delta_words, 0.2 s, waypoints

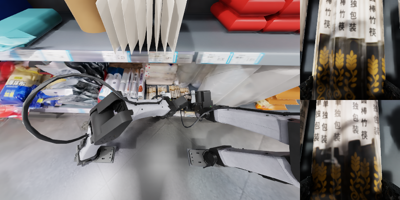R 279 552 277, 1 82 58, 100 -1 -1, 68. L 93 552 272, -2 82 58, 100 2 0, 68. Camera 740, 0 87 50, 100 0 0

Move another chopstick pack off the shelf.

R right 4 up 2 near 3 tipnear 1 close 41 L left 3 up 2 near 2 tipnear 1 close 41
